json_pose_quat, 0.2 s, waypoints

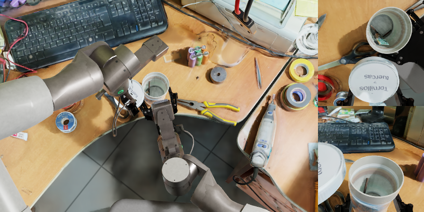R 470 88 40, 89 27 -37, 29 -96 0, 69. L 422 172 129, 0 0 -100, -65 -76 0, 68. Camera 115 57 1264, 26 2 -97, 7 -100 0
{"right": {"position": [0.470, 0.088, 0.040], "rotation": [0.083, -0.819, -0.123, -0.554], "gripper": 0.069}, "left": {"position": [0.422, 0.172, 0.129], "rotation": [0.001, -0.939, 0.344, 0.002], "gripper": 0.068}}

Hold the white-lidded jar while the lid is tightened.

{"right": {"gripper": 0.070}, "left": {"position": [0.437, 0.148, 0.129], "rotation": [0.002, -0.939, 0.344, 0.001], "gripper": 0.062}}
